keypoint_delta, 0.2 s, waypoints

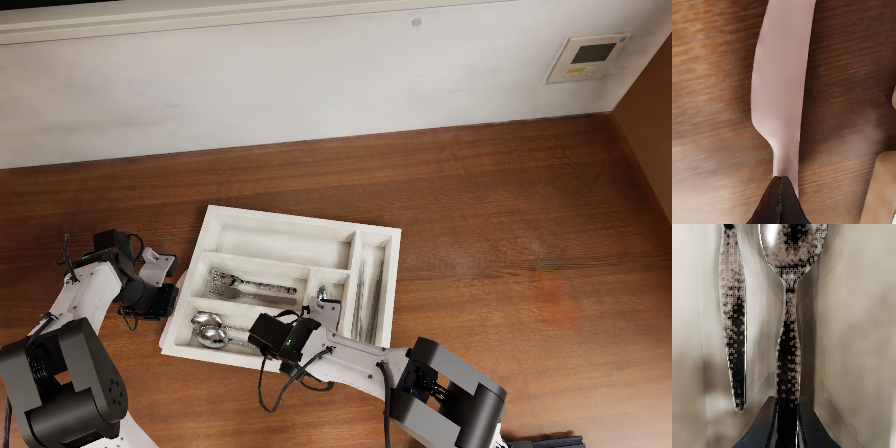R -35 898 171, 14 96 24, 98 -11 -14, 10. L -364 897 251, 14 99 2, 99 -13 -9, 0. Camera 917, -2 89 45, 100 2 0

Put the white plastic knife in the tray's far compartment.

R500500500504499500495500501 L502514496499500487499500487
